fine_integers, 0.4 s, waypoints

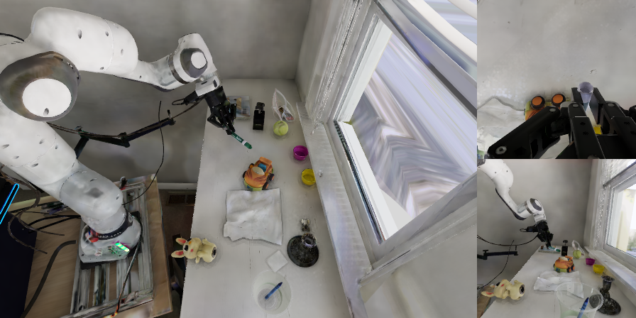R 481 161 95, 24 -48 -84, 89 46 -1, 16. Camera 311 -471 720, 19 60 -77, 95 -31 0
48126,16071,9522,13578,22513,-4110,1563

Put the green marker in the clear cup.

45979,4315,24303,14643,24352,-2638,3
